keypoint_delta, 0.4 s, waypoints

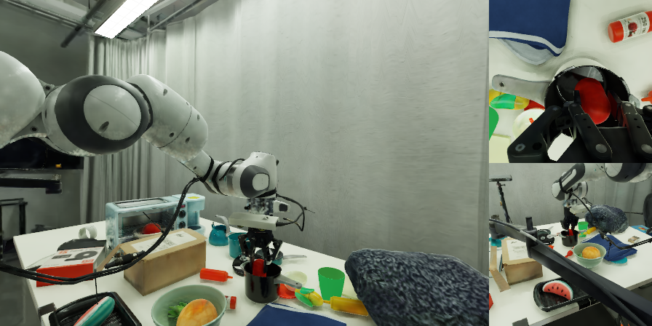R 47 337 721, -2 100 -1, -92 -2 40, 40. Camera 429, 0 3 100, 100 -1 0

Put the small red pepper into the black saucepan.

R501509502469500517542502485
